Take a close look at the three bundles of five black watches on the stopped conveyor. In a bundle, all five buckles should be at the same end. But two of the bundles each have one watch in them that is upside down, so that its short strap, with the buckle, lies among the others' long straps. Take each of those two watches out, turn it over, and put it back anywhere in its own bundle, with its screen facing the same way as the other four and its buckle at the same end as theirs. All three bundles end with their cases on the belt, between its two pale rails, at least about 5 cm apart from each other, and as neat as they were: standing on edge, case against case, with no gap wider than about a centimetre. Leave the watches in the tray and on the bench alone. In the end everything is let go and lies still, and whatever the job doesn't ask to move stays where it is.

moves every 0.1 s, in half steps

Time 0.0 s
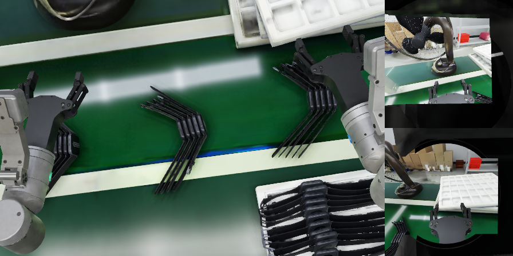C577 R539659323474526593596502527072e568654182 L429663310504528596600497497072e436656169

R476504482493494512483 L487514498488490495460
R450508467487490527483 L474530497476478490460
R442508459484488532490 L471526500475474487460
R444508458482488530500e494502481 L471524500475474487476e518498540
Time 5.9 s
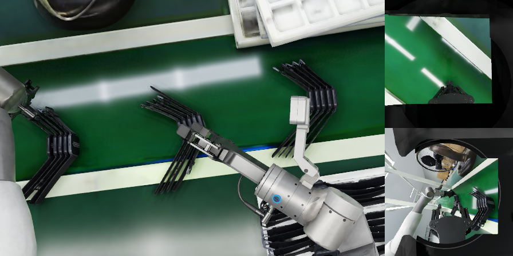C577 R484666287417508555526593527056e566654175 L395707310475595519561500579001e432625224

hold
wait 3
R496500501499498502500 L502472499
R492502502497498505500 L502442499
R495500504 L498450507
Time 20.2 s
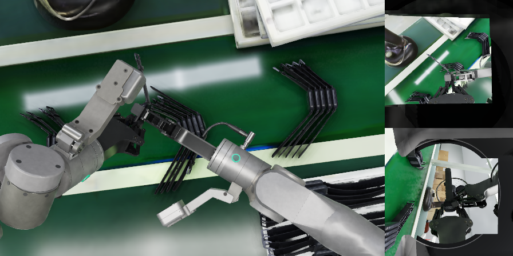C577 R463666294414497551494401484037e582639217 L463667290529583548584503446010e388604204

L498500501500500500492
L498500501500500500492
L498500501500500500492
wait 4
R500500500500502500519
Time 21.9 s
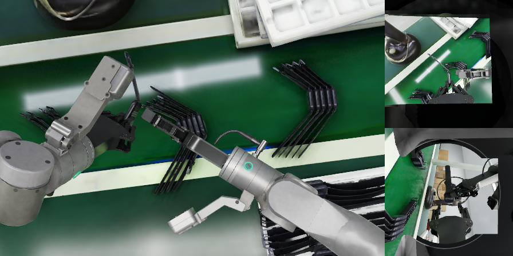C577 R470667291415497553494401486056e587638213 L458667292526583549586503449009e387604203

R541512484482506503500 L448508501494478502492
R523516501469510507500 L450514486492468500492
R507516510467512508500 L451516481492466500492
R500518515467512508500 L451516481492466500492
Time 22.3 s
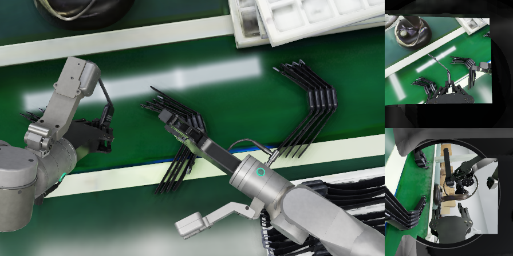C577 R474671291419506559499400508056e590639210 L447670289515586548595501470009e385604200

R493514519465512508500 L451514483492468500492
R493514519467512508500 L451516481492468500492
R493512519467514510500 L449518482492466500492
R493514519467514510500 L451520481492466500492
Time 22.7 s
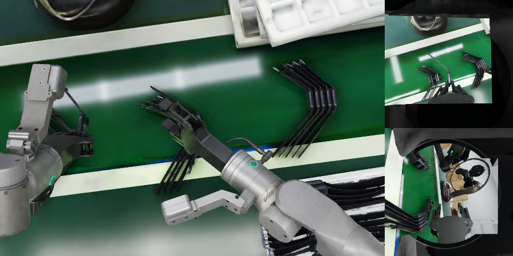C577 R473674295424516563506405531056e588641209 L438672286504589546600500491009e384605197

R491512517469510507500 L457540488494472502492
R493510517473510506500 L467556493494480502492
R496506516481508506500 L475554493494486502492
R497504511485506505500 L489544499498492501492
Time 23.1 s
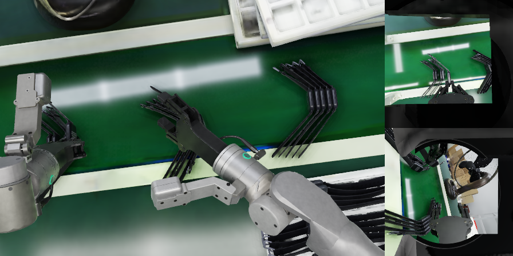C577 R472677298428526564513414549056e584642209 L430682285496590543600501508009e384607197

R499506511489506503500 L499538502
R498502507490504503500 L502536501
R500506506490502501500 L501528502
R500502506494502502500 L500524500
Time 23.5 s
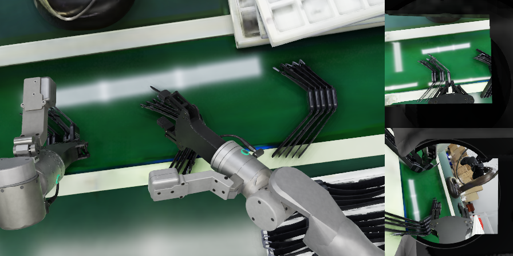C577 R471678299429529564516418555056e582643209 L430688285496590542600501509009e385609197

R500500506496504501500 L502520499
R500502506494504502500 L502518499
R497502503494502502500 L502518501
R499502504 L501518502
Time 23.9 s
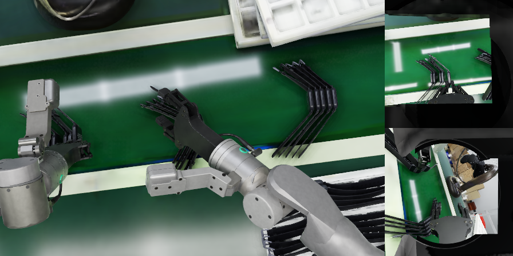C577 R471678300430531564518420557056e581643209 L430691286496590542600501509009e386610198

R501502504496502501500 L502516499
R501502504 L502508499
L502504499
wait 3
L501524498
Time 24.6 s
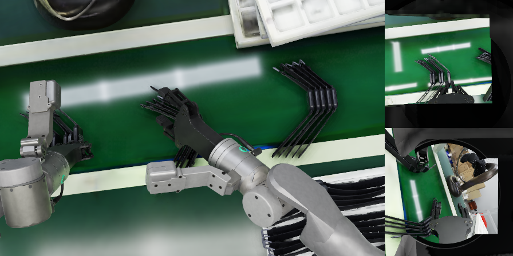C577 R471679300430531564518421559056e581643209 L430693286496590543600501509009e386611198

L501542496499502498492
L500542492
L494532495
L495528497
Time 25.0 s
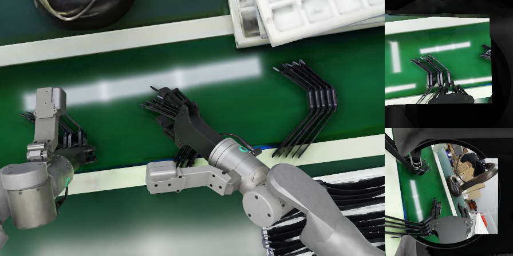C577 R471679300430531564518421559056e581643209 L430700285497591542600500508009e387613198

L494526495
L497520497
L497514497
L493508498
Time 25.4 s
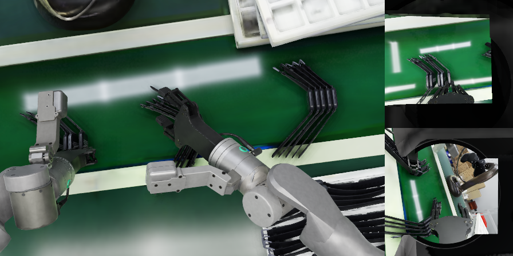C577 R471679300430531564518421559056e581643209 L429703285497591542600500508009e388614198

L486506496
L482508495
L477508494
L479508494
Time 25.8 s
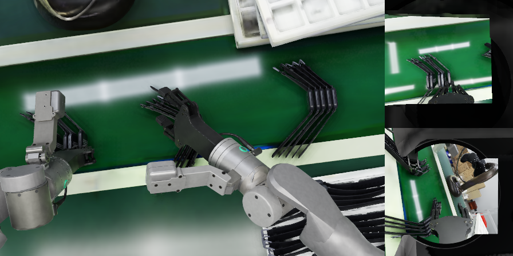C577 R471679300430531564518421559056e581643209 L429703285499590543600498507009e387614197

L481508493
L484508494
L484508494
L486508494
L486508494
L486508494
L486508494
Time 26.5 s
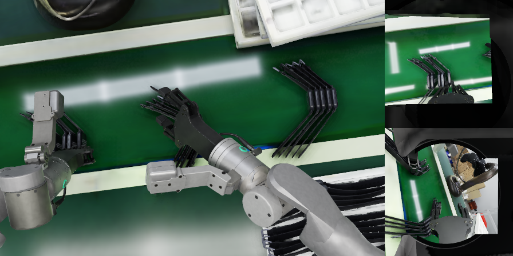C577 R471679300430531564518421559056e581643209 L428703285499590543600498507009e387614197

R500500500500500500460 L486508494497500503514
R500500500500500500460 L486508494497500503506
R500500500500500500468 L486506494
R500498500500500500487 L493502498
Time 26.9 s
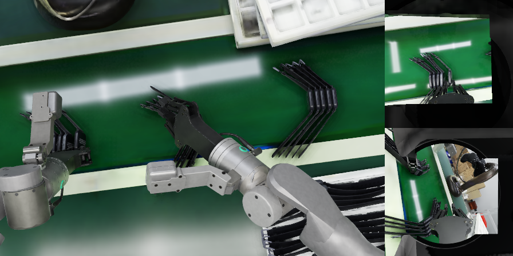C577 R471679300430531564518421559013e581643209 L426704285497591542600499508015e387613197

hold
hold
hold
hold
R498506509484504503500 L499482498
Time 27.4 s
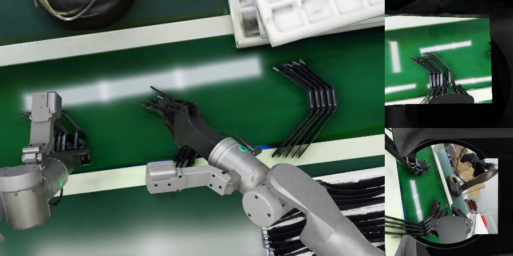C577 R471679300430533564519423561011e580643210 L426704284497591541600500507015e387613196

R494512516471510507500 L500464500
R492508523469514509500 L504458505
R494510521467512508500 L508464506
R494510521467512508500 L522480512
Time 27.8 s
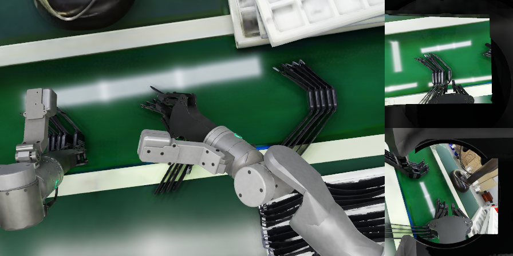C577 R470682304433544560529441576011e575644212 L426698284496591541600501508015e386612196

R494508523467514508500 L536490523
R494512521467512508500 L535508521
R494512523467512508500 L524520516
R495516525467514508500 L511530507
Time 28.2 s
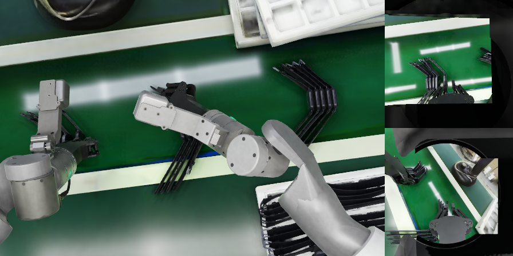C577 R468685308436555553539464585011e569644215 L431698288496591542600501507014e389613200

R492516523467514508500 L506540498
R500500500500500500500 L500500500500500500500
R500500500500500500500 L500500500
R501516496490502501500 L501494516
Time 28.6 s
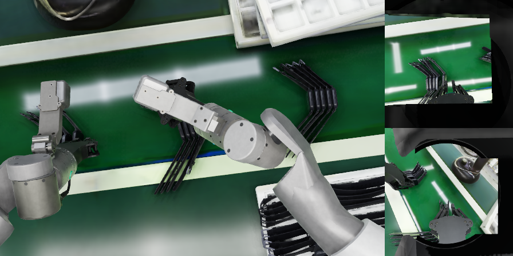C577 R468686308436558550542472586011e566643216 L430700288496591542600501507014e389614200

R499504504 L503506503
L507500502
L507498502
L504498501
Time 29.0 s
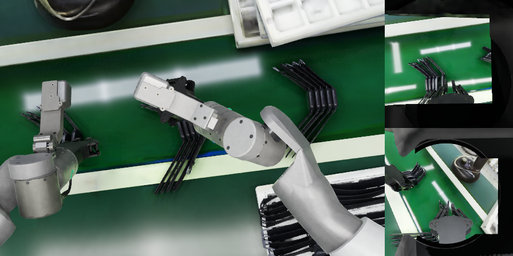C577 R468686309436559550543473586011e565643217 L430701288496591542600501508014e389614200

hold
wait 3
R499506502494502502500 L501504504
R498514507489504503500 L502508508
R498516509488506502500 L500512508
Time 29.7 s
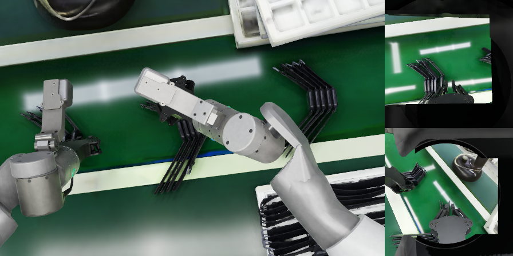C577 R467688309436560548544477587011e563643217 L431701289496591542600501507014e390615201

R500516508488506502500 L498514507
R498516509487504504500 L491510498
R499516511487506504500 L486504494
R499516511488506502500 L480502489
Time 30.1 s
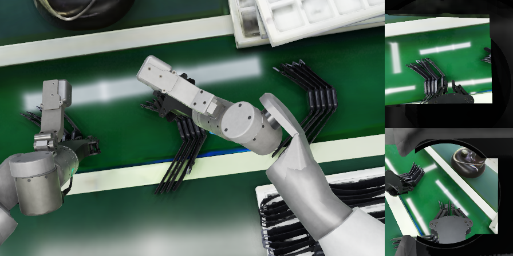C577 R467692311437563545548487587011e560642219 L430703289497591542600500507014e390615201

R498516507488504502500 L481502485
R498516509489504503500 L488502489
R499516511489506503500 L496502495
R498516509488506502500e491486519 L506490500
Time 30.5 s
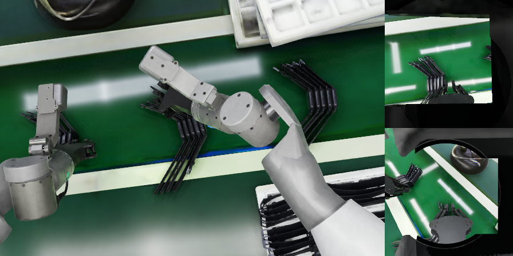C577 R466695313437566541552497586011e556641222 L428703288496591542600500508014e388614199

R498516509486504502500e492484521 L511482501
R502510508494502500500 L512458490
R501502504 L506444477
L499444477
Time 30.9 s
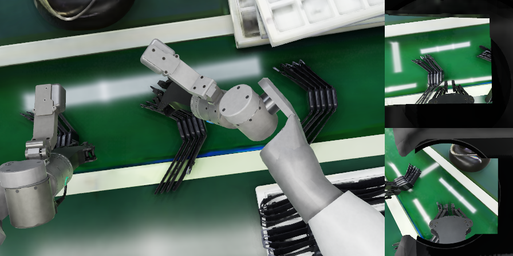C577 R466697314437567539553501585011e555639224 L430696285496591542600500508014e387612198

L498466488
L499474490
Re511494507 L496474487
Re511494509 L497472489
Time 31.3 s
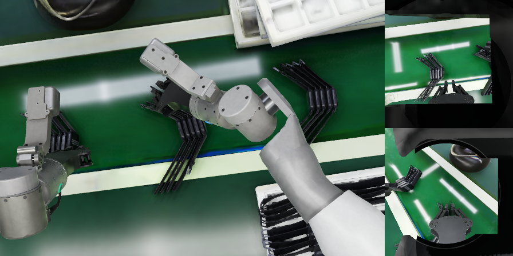C577 R466697314436567539553501585011e556638224 L431689282497591542600500507014e384609195

R507502502 L497476490
L498480492e494500487
L498484494e497502489
L498488492
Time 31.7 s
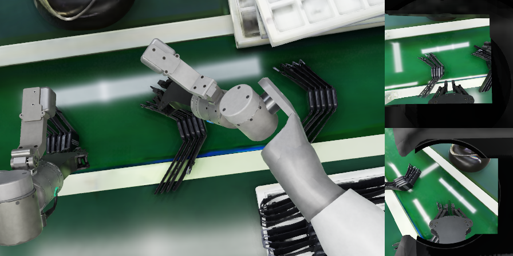C577 R467697314437567539553501585011e556638225 L431685280497591542600500507014e383609194

L498488492
L498486492
L497490497
L496494499
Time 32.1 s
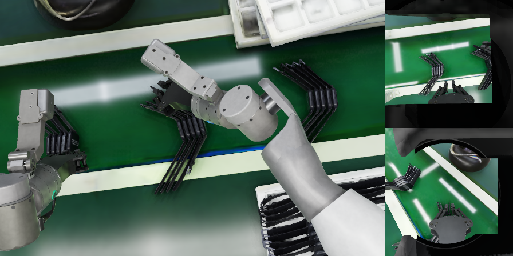C577 R467697314437567539553501585011e557638225 L431683279497591542600500507014e383608193

Re506494507 L496498499
Re506494507
hold
hold
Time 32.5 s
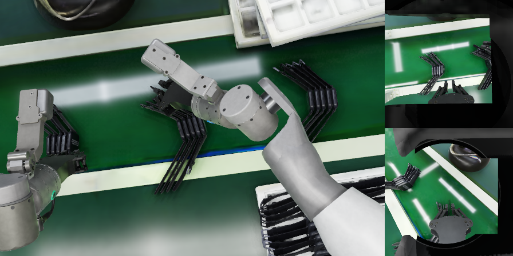C577 R467697314437567539553500585011e557638226 L431683279496591542600500507014e383608193

hold
hold
hold
hold
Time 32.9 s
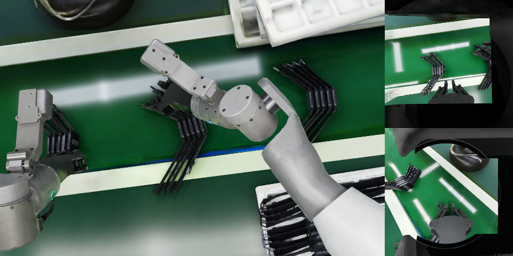C577 R466697314437567539553501585011e557637226 L430683279496591542600501507014e383608193

hold
hold
R488512508496502493500
R477520515494502487500
R469516516495502489500
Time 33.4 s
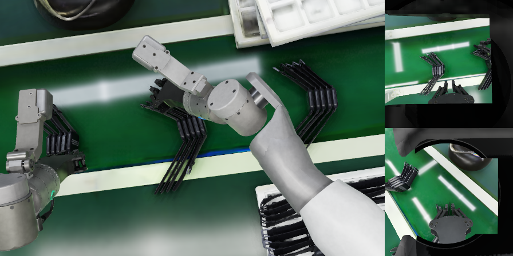C577 R465699315440571538554500584011e553635228 L430683279496591542600501507014e383608193

R484508509496502495500
R489510505497500497500
R491516505
R487512504499500496500
